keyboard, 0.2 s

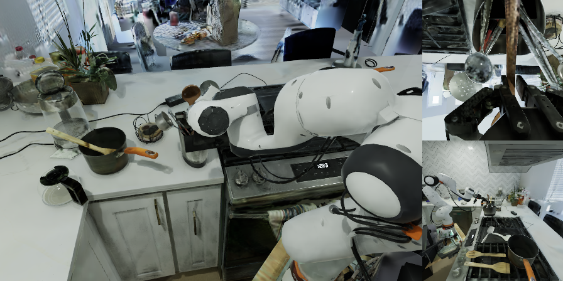R -66 542 778, -20 51 83, -97 0 -23, 20. Camera 769, 0 65 76, 100 0 0

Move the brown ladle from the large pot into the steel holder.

> f13 w1 x20
